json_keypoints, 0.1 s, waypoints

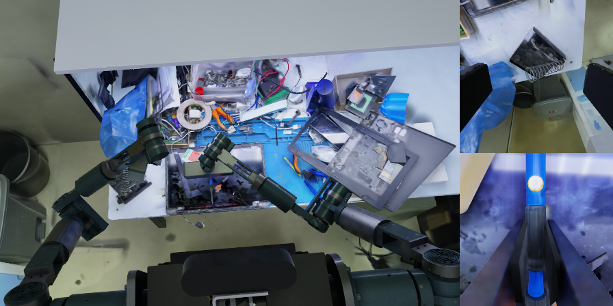R 422 59 24, 20 1 -98, 2 -100 -1, 11. L 410 255 189, 1 26 -97, -97 24 5, 73. Camera 7 12 1297, 35 -2 -94, -8 -100 -1
{"right": {"points": [397.8, 57.3, 141.1, 422.1, 74.2, 23.8, 422.6, 43.2, 23.5]}, "left": {"points": [408.7, 224.0, 304.6, 365.0, 266.1, 191.0, 455.4, 243.4, 186.2]}}

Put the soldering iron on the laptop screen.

{"right": {"points": [400.7, 53.9, 140.9, 425.1, 77.0, 23.8, 426.2, 34.3, 23.3]}, "left": {"points": [408.5, 223.8, 304.8, 365.3, 265.9, 191.2, 454.9, 243.4, 186.4]}}
